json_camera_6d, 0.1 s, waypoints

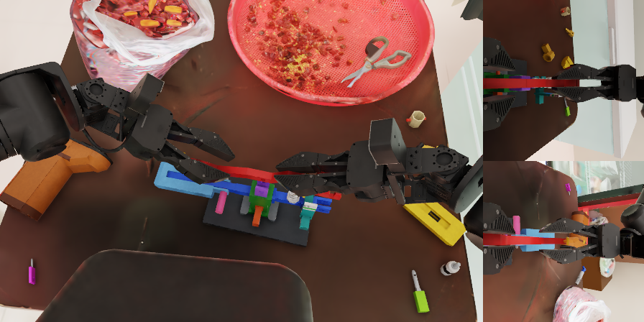R 75 24 699, -84 5 54, 23 -87 44, 14. L -32 9 726, 85 39 36, -22 87 -43, 33. Camera 819, 0 -45 -89
{"right": {"position": [0.075, 0.024, 0.699], "rotation": [-0.490, -0.491, -0.720, 0.227, -0.870, 0.439], "gripper": 0.014}, "left": {"position": [-0.032, 0.009, 0.726], "rotation": [0.487, -0.287, -0.825, -0.220, 0.874, -0.434], "gripper": 0.033}}

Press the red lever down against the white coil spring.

{"right": {"position": [0.075, 0.024, 0.699], "rotation": [-0.488, -0.491, -0.722, 0.226, -0.870, 0.439], "gripper": 0.000}, "left": {"position": [-0.022, 0.016, 0.731], "rotation": [0.490, -0.288, -0.823, -0.221, 0.872, -0.437], "gripper": 0.034}}
